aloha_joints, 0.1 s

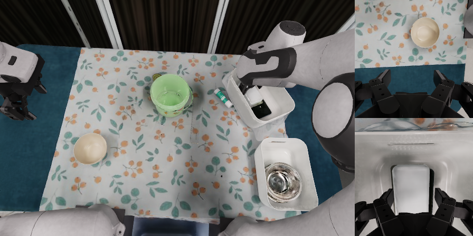R joints -9 22 6 -126 -4 148 -73, 551 -278 56, -1 0 -100, 47 -88 -1, 68. L joints 10 -36 14 -151 9 113 63, 313 396 287, -5 -1 -100, -100 2 5, 72. Camera 80 7 838, 37 1 -93, 8 -100 2
[0.171, -0.621, 0.237, -2.637, 0.160, 1.977, 1.099, 0.85, -0.156, 0.392, 0.103, -2.205, -0.074, 2.584, -1.270, 0.80]

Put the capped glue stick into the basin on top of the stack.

[0.096, -0.499, 0.228, -2.607, 0.107, 2.053, 1.113, 0.71, -0.165, 0.314, 0.114, -2.213, -0.054, 2.517, -1.287, 0.80]
